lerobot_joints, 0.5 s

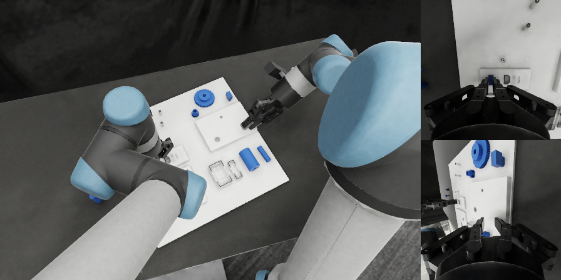R joints -210 -63 108 -99 -56 -53, 509 -231 44, -14 73 -67, 13 -66 -74, 26. L joints -218 -73 120 -137 -90 -48, 473 54 40, 1 0 -100, 18 -98 0, 9. Camera 161 -8 774, 41 -13 -90, -28 -96 0
{"right_j1.pos": -210.2, "right_j2.pos": -63.1, "right_j3.pos": 108.1, "right_j4.pos": -98.9, "right_j5.pos": -55.7, "right_j6.pos": -52.7, "right_grip.pos": 31, "left_j1.pos": -217.6, "left_j2.pos": -73.0, "left_j3.pos": 119.8, "left_j4.pos": -137.3, "left_j5.pos": -89.9, "left_j6.pos": -48.1, "left_grip.pos": 10}

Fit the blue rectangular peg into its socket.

{"right_j1.pos": -210.2, "right_j2.pos": -63.1, "right_j3.pos": 108.1, "right_j4.pos": -98.9, "right_j5.pos": -55.7, "right_j6.pos": -52.7, "right_grip.pos": 31, "left_j1.pos": -217.6, "left_j2.pos": -72.9, "left_j3.pos": 119.9, "left_j4.pos": -137.4, "left_j5.pos": -89.9, "left_j6.pos": -48.1, "left_grip.pos": 24}
